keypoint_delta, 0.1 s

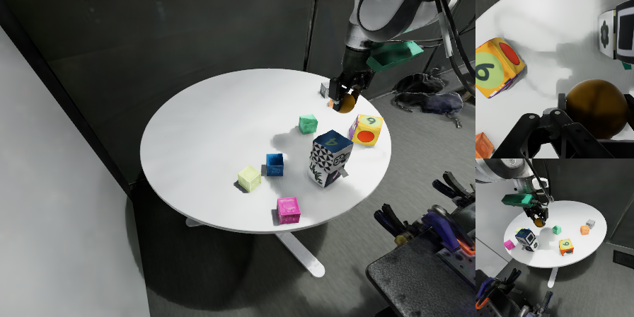R 281 397 582, -1 100 -1, -89 -2 -45, 56. Camera 602, -6 71 70, 100 8 0

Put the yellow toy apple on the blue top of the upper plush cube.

R479484446469498484541501522
